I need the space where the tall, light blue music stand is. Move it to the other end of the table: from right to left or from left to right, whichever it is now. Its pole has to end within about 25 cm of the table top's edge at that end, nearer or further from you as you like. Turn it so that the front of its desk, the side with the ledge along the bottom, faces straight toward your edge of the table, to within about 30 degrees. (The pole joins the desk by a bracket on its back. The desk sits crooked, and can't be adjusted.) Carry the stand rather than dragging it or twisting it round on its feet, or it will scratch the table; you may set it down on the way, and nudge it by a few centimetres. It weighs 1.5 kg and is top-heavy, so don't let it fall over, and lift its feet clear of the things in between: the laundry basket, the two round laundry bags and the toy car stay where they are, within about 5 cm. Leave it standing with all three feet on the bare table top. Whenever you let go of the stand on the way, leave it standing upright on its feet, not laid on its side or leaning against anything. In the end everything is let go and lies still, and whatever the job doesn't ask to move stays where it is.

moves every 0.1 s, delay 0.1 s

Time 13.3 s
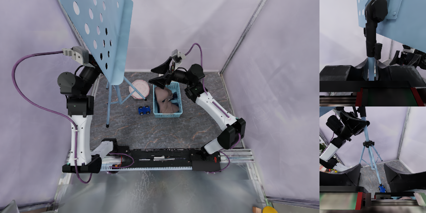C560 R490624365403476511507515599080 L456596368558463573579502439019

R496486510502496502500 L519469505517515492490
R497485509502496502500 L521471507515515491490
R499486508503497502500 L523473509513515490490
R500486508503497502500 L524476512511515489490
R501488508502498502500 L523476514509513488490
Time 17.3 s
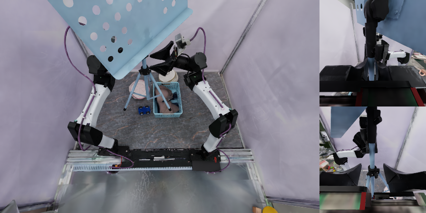C560 R491610371405468499498502600076 L488598373590460519520497402019

L498493499502498498490
L498493498502499498490
L498493499502499498490
L498493499502498498490
L498493499502499498490
L499494500
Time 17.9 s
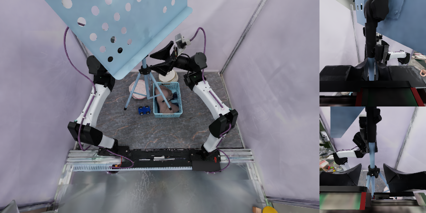C560 R491610371405468499498502600076 L488598372590460519520498402019

L498495500
L499495500
L499496501
L499496501
L499496501
L499496501
L499496501
L499496501
L499497501
L499497501
L499497502
L499497502
L499497502
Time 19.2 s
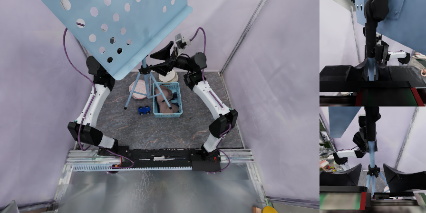C560 R491610371405468499498502600076 L488597372589459518520500402019

L499499502
L499500503
L499501503
L499501504
R492498500500498500494 L500501503
R485496500500496500494 L500501503
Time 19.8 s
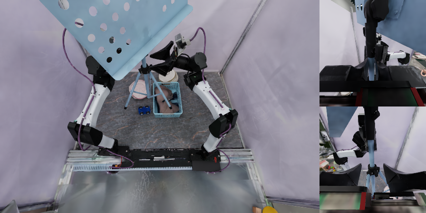C560 R491610371405468499498502600074 L488596372589459518520500402019

R478495501501494501481 L500501503
R474498502500493500485 L499501504
R473503502498493499489 L499501504
R480504503497495499500 L499501503
R485502501497496499484 L500500503
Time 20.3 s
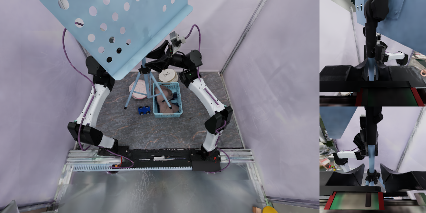C560 R484608371406467492492498600055 L488596372589459518520500402019

R487501500497496499485 L500501503
R486501500497496499489 L500501503
R485503501497495499500 L499500504
R486506502496496498500 L499501504
R486507503496496498488 L499500503
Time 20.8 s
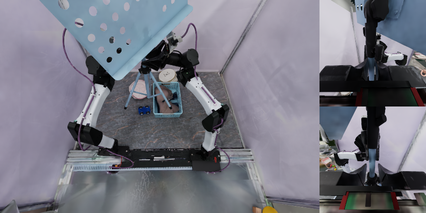C560 R481607370407467488489496599040 L488596372589459518520500402019

R486506501496496498488 L500500503
R489504501496497499491 L500500503
R491505501496498499500 L499500503
R493505502495498498500 L499500503
R494505503496499498500 L499500503
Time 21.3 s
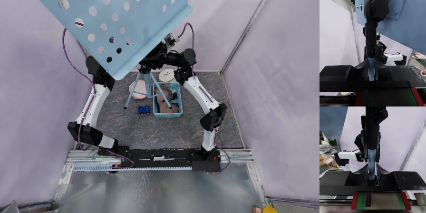C560 R479607370407467486487496599028 L488596372589459518520500402019

R494505503496499498500 L500500503
R494505503496499499500 L500500503
R495505503496499499500 L500500503
R496504502497499499500 L499500503
R498502502 L499500503
L499500503
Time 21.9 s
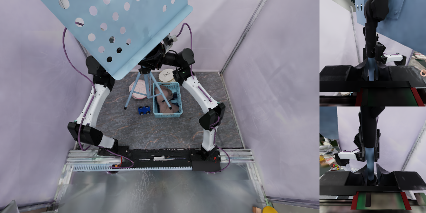C560 R478609370406468486485500599028 L488597372589459518520499402019

R501498499 L500500502
L499499502
L499499502
L499498502
L499498501
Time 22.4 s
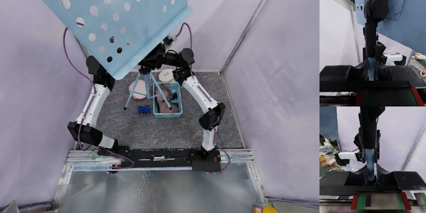C560 R478609370406468486485500599028 L488597372589459519520499402019

R500499500500500500472 L499497501
R500499499500500500472 L499497502
R500499502500501501482 L500497500
R500498502500501501482 L499497500
R502495501501502502482 L500501502499499500490
R503491500502502503490 L501504504498500501490
R504487498503502504490 L502508505496500501490
R506483496504503505490 L503511507495501502490
R507479495505503506490 L504515508494501503490
R509474493506504507490 L505518509493502504490
R511470492507504509490 L506521511492502505490
R512466490508505510490 L506525512490503505490
R514462488509505511490 L507528513489503506490
R516458486510505512490 L508532514488504507490
R515460487510505512490 L507530513489503507540
R514462488509505511490 L506528513489503506540
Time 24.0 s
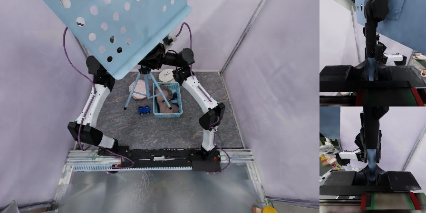C560 R478609370406468485484500599018 L488597373589459520521498402021

R513463489509505511490 L503527511490502506540
R513464490509505511490 L504531505490505509520
R517458489510506512490 L502541505486507513517
R523450485514507514490 L500549509483507516510
R532448489516510515490 L495547502484507515500
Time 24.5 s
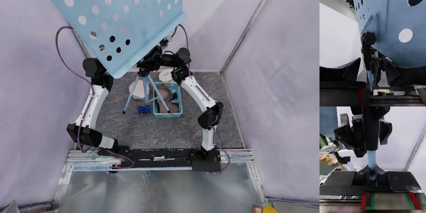C560 R475615371405473485482509598018 L483590373582449525531502405075

R538448491516512515490 L489546497485505515500
R550446496516515515490 L486545493485505514500
R550438493517515516490 L496544491486508515500
R547426487519514518490 L509548494484513516500
R539416479521513520490 L521553498483517517500
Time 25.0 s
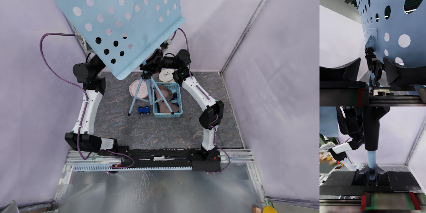C560 R479624377403479488485513598018 L471587372575445535544502410074

R533414474520512520490 L523555500482518518500
R531415473520511520490 L523557501482518519500
R531416473519511520490 L524557502481517519500
R530417473519511520490 L523556503482517519500
R529419474519511520490 L522553504483516519500
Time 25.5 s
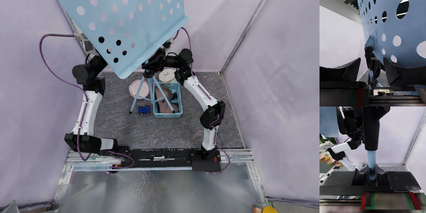C560 R481622377403478489487511598018 L473589370577446533540500408075

R526424475518510519490 L517547505485513517500
R521434475518507517490 L513541507487510515500
R528448482517508513490 L500533504489505512500
R536463493515509509490 L493525500492503510500
R543478507513511506490 L488517495495500507500
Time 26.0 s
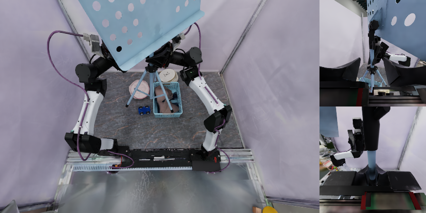C560 R489605373405468497495503600018 L475598371584457532533495406075

R541492517509512504490 L487509489497500506500
R537506527505511501490 L490503484500500505500
R531518532500510499490 L493501484501501505500
R528525537497509498490 L494503488500501504500
R529528538495509497490 L497506492499502504500
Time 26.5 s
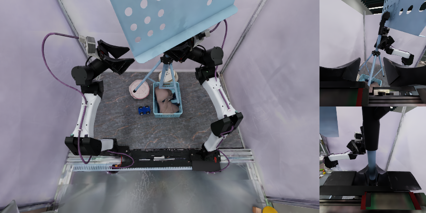C560 R508597377407463509513492599018 L471597369583457535537495407075

R532527538495509497490 L498507494499502504500
R534524535496509497490 L500506494499502505500
R535521531498508497490 L500505493500502505500
R535519527499507497490 L500504493500502505500
R534517524499506496490 L500504493500502505500
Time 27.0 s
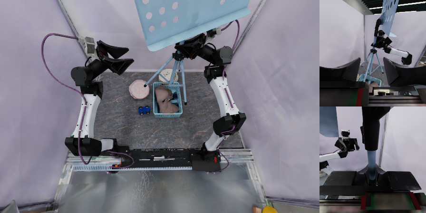C560 R524600390410465526529498596018 L470598369583458536536494407075

R534518524500505496490 L500504494500502504500
R534517525500505496490 L500502496500501503500
R534517526500505496490 L500501498
R534516528500505496490
R535516531501505496490
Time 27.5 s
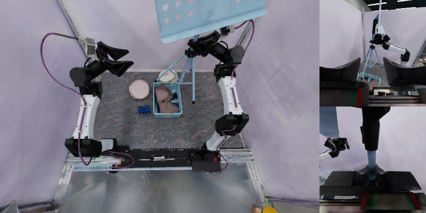C560 R540601396414466539541500591018 L470599367586461534535494406075

R536516534501505496490
R537517539501505496490 L499498500
R538522544500506497490 L499498500
R539526549498506497490 L500497500
R541530552496506498490 L500498500
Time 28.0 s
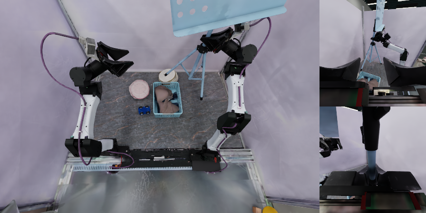C560 R555597401418465546551495586018 L470600367586461534535494406075

R542530553495506498490 L500498500
R544531553494506499490 L500498500
R532530544493504499490 L500498500
R532532543493504500490 L500498500
R533533544492504500490 L500498500
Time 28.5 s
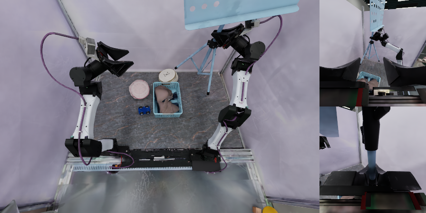C560 R570598411423466554560494580018 L470600367586461534535494406075

R538532547493505500490 L500498500
R541539549493505500490 L500498500
R545547551492506500490
R536548545491505501490
R528547542491503501490
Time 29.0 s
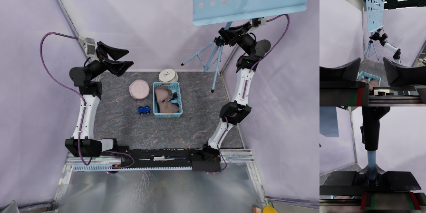C560 R581600418427466560565493575018 L470599367586461534535495407075

R523553539492502501490
R524559538494503500490
R522559536495502499490
R520568535496502499490
R519572530496502499490
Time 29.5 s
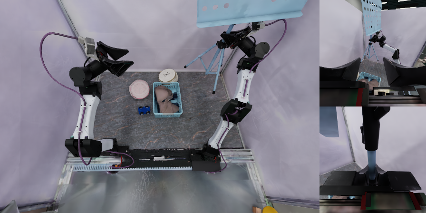C560 R587610424430468564567499574018 L470599367585461535535495407075

R517575527
R513573520
R507564512502500497490
R502556506506500496490
R499538502508500495490
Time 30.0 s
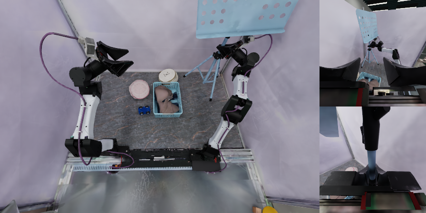C560 R591636431432472568569509572018 L470599367585461534535495407075

R498536500509499494490
R498535499509499494490
R498537500509499494490
R498541501507499495490
R499541503504499496490
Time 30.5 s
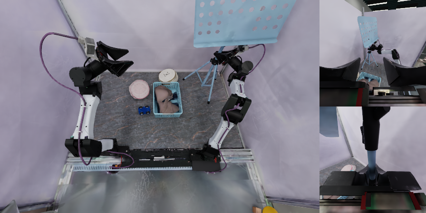C560 R591644430432470567569504573018 L470599367585461534535495407075

R500542504503499497490
R500538505501499497490
R501539507
R501540508
R501543509497499498490
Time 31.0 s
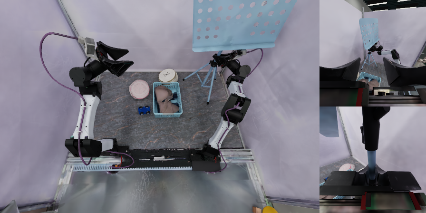C560 R591647429431469565569500573018 L470599367585461534535495407075

R502543509497499499490
R502545510496499499490
R502546511495498499490
R502547511495498499490
R502547511495498499490
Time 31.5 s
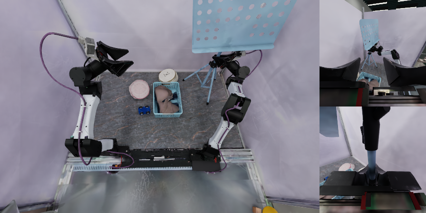C560 R591649429431469565569501573018 L470599367585461534535495407075

R502546510495498499490
R501545510495498499490
R501543509495498499490
R501542509496498499490
R501542509496498499490
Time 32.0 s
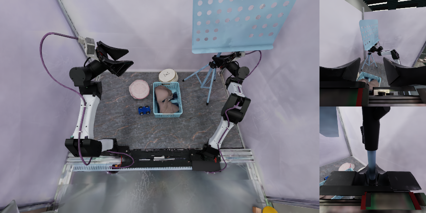C560 R591650429431469566569501573018 L470599367585461534535495407075

R501542509496498499490
R501539509495498499490
R501532508495498499490
R500519504496499499490
R500517504496499499490
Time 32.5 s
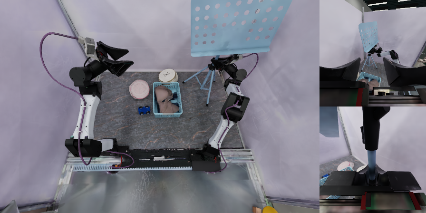C560 R591656430431469565568500573018 L470599367585461534535495407075

R500516504495499500490
R501516503495499500490
R500516503496499500490
R501515503496499500490
R501515503496499500490
R501514503495499500490
R501513503495499500490
R501513502495499500490
R501513502495499500490
R501513502495499500490
R501512502495499500490
R501512502496499500490
R501512502496499501490
R501511502496499501490
R501511502496499501490
R501511502496499500490
R501511502496499500490
R501511502496499500490
R501511502496499501490
R501511502496499501490
R501511502496499501490
R501511502496499501490
R501510502496499501490
R501510502496499501490
R501510502496499501490
R501510502496499500490
R501510502496499501540
R501510502496499501540
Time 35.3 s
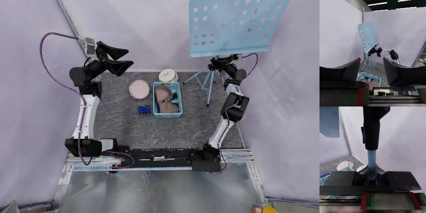C560 R590657431430470565568499573021 L470599367585461534535495407075

R501509502496499501540
R497496498499499501526
R493484495503499500521
R493483495504500500513
R499482490504501500500
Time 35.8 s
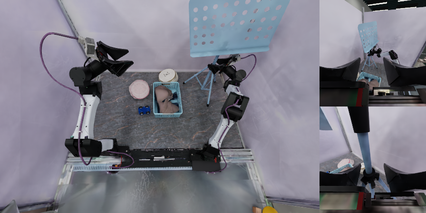C560 R593664432430474567568505573079 L470599367585461534535495407075

R506483486504503500500
R514481477505506500500
R517476472507508499500
R518472473508508498500
R515470476509508497500
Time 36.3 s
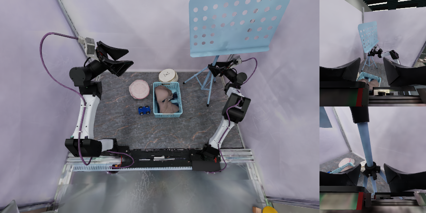C560 R597666427434476571571509570079 L470599367585461534535495407075

R511473480509506497500
R508478482507506498500
R508479485507505498500
R507480486507505498500
R506478487508505498500
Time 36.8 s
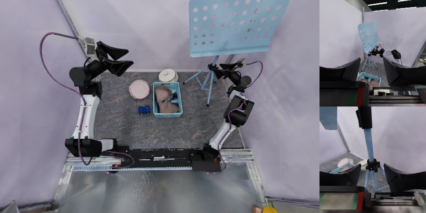C560 R600665422437476574574508566079 L470599367585461534535495407075

R505479487508505498500
R506478487508505498500
R506477488508505498500
R505477491508505498500
R503478493507504498500
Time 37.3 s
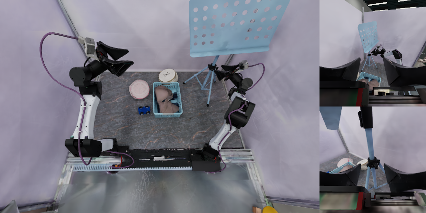C560 R602665419439475575576508565079 L470599367585461534535495407075

R502479495507503498500
R501479495507503498500
R502480496507503498500
R502480496507503498500
R502481496506503498500
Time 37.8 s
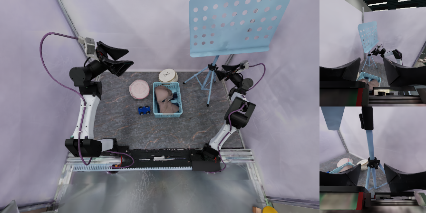C560 R602663418439474575576506564079 L470599367585461534535495407075

R501485497505503499500
R501492499503502499500
hold
R501504502
R501506502
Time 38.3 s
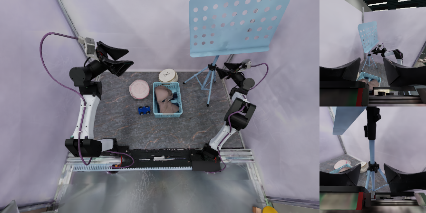C560 R603658417440471575578501562079 L470599367585461534535495407075

R500505502
R500505502
R500505502
R500505501
R500505501
R500505501
R500505501
R500504501
R500504501
R500503501
R500503501
R500502501
R500502501
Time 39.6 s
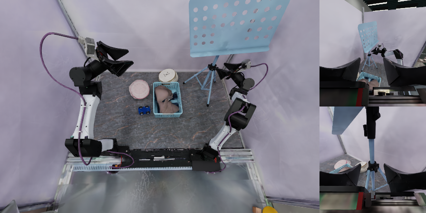C560 R603659417441472575578502562079 L470599367585461534535495407075

R500502501
hold
hold
hold
hold
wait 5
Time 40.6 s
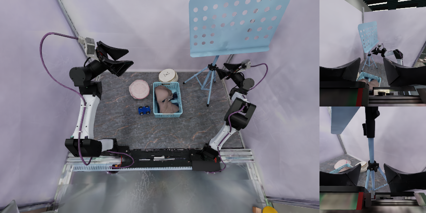C560 R603659417441472575578502562079 L470599367585461534535495407075

done
